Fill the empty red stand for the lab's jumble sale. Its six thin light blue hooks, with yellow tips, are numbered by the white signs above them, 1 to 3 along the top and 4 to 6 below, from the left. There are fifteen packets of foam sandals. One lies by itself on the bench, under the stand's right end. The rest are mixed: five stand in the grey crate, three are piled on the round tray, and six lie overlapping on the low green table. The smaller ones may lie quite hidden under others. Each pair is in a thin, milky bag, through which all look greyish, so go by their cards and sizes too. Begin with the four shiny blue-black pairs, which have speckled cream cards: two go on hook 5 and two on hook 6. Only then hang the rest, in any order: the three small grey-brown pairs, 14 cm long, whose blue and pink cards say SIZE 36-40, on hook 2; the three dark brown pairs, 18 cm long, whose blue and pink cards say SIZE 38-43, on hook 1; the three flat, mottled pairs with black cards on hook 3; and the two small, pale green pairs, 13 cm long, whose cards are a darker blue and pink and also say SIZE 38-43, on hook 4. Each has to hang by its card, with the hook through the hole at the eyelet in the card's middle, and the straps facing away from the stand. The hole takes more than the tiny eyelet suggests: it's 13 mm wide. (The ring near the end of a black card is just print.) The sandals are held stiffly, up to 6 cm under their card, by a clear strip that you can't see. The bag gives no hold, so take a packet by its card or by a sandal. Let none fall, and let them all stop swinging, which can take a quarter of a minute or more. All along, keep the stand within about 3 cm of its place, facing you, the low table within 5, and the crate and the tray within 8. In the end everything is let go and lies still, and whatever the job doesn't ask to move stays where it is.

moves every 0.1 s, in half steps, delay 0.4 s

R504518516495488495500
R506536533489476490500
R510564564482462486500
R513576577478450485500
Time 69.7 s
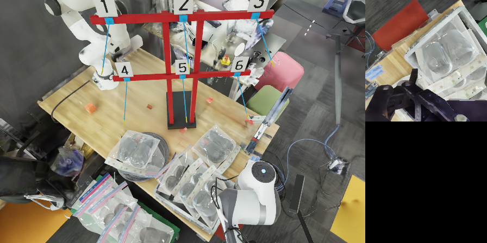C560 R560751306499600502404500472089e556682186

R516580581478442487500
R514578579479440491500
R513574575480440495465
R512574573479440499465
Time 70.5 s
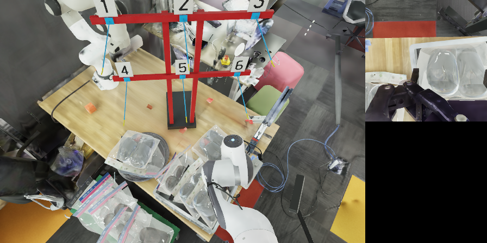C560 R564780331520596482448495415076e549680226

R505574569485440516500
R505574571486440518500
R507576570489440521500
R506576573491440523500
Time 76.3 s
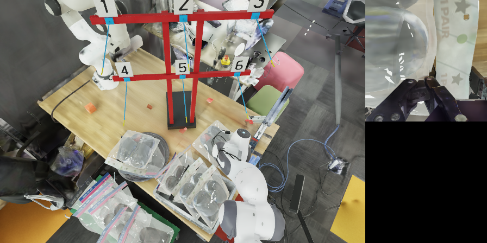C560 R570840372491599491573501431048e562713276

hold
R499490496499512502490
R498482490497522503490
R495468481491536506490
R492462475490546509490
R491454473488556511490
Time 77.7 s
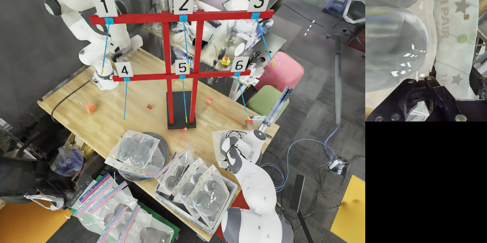C560 R568822363468594492499491400048e562702266

R495468489491544515490
R498468490491544515490
R498468492491544515490
R500464494492546517490
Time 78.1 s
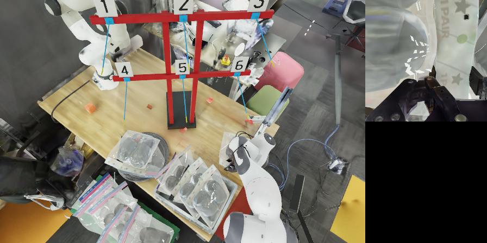C560 R566814361458591497467482407048e563697261

R498462492492548517490
R501454496493554520490
R501448498493560522490
R506444499496560526490
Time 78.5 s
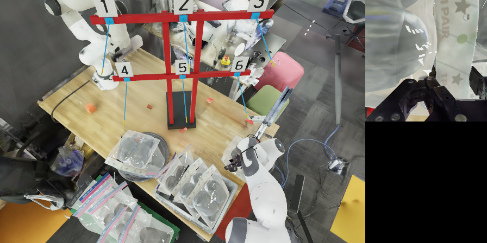C560 R566808359449586507441471425048e563693255

R508442498496560526490
R509438502499560527490
R511436503501560527490
R513434503503560528490
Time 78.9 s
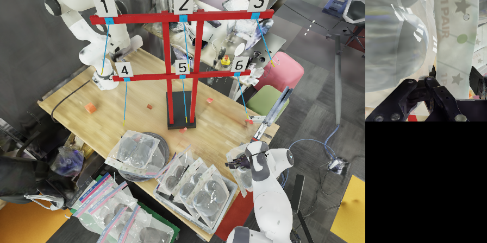C560 R568797359443578526421456457048e561688247

R515432502503560530490
R515430502505558530490
R515430500505556530490
R514434499507552529490
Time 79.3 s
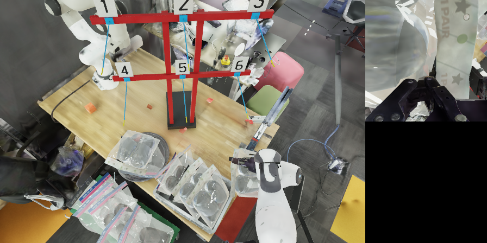C560 R571783360445566552421440493048e557682235

R514436499508550531490
R516434496508548533490
R516432496508548533490
R516428496509548537490
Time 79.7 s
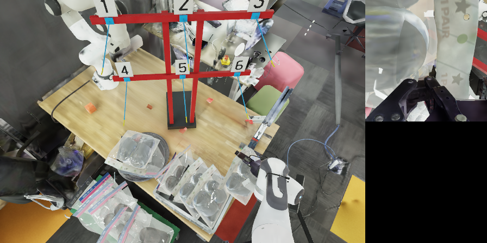C560 R575769361459553574439423520048e551679223

R514428499510548541490
R508436515509538537490
R505446530507530529490
R501470543503516514490
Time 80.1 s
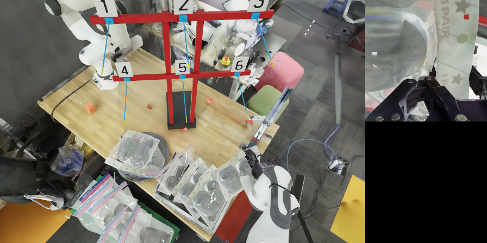C560 R580754360477539589470410532048e546678213

R499490546
R499502529
R501498512
R500496498
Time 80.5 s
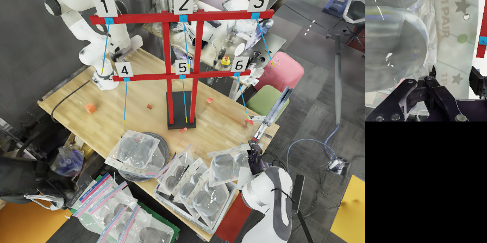C560 R581743364490531595496405531048e544678210

hold
hold
hold
hold
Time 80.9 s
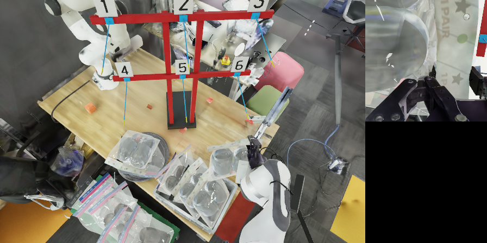C560 R581744368490531594495405531048e545678214

hold
hold
hold
R523490509
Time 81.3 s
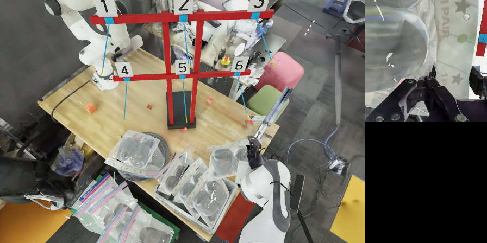C560 R581744368490531595496405531048e546678214

R545480515
R573470527
R581470535
R554480542
R520494547
R495506528
R500502510
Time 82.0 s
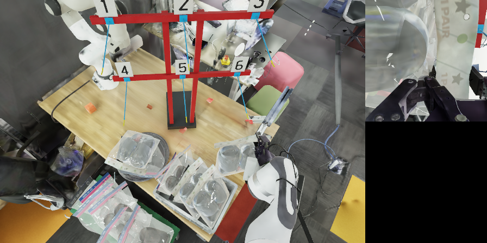C560 R593738372490531595496405530048e548678218

R503498497
hold
hold
hold
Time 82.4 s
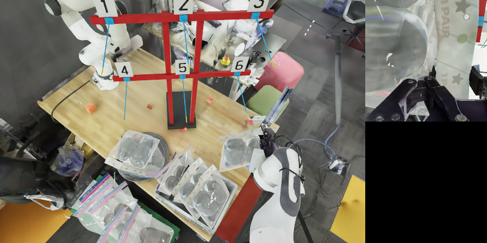C560 R596737378490531595496405531048e551679224

hold
hold
R501482506504498499490
R501464514508498500490
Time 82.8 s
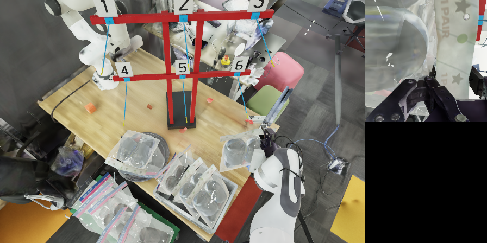C560 R596737378490531595496405531048e551679223

R502448526511500501490
R501450535511502501490
R498472540508500500490
R500492539
R503504522
R502498510
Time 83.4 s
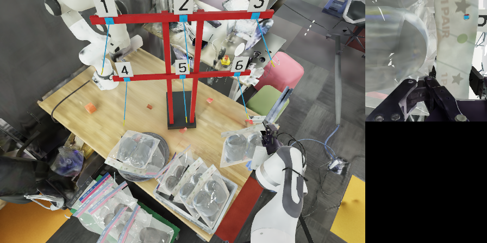C560 R596728382489525596496403524048e551679225

hold
hold
hold
hold
